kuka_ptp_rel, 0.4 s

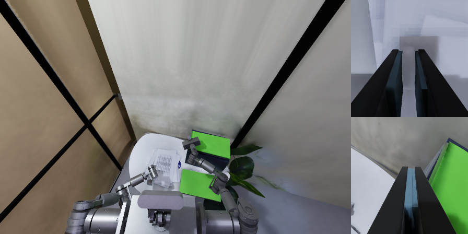R joints 148 -92 20 59 3 -58 -132, 658 -190 280, 82 5 -57, 24 -93 27, 0. L joints -108 -105 149 -65 -6 90 -142, 357 154 30, 1 7 -100, 99 -13 0, 8. Camera -55 -36 1362, 67 -1 -74, 2 -100 3

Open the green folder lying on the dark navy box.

R: PTP_REL {A1 -0.05, A2 0.89, A3 0.31, A4 0.63, A5 0.32, A6 0.21, A7 -0.49}
L: GRIP(0.0)
